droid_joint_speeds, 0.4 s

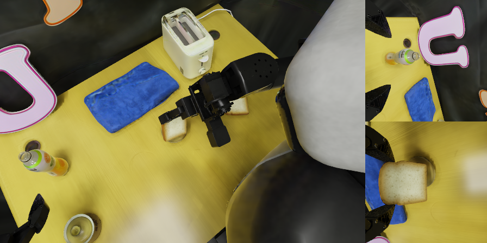R joints -35 -35 64 -119 64 -9 76, 369 16 123, 36 28 -89, 12 93 34, 80. L joints 11 16 46 -133 -19 55 -81, 378 456 256, 77 -28 -57, -37 -93 -4, 92. Camera 124 163 810, 29 -22 -93, -61 -79 0

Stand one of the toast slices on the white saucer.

[-0.04, -0.20, 0.40, -0.23, 1.11, -0.30, -0.40, 0.15, 0.00, 0.00, 0.00, 0.00, 0.00, 0.00, 0.00, 0.00]
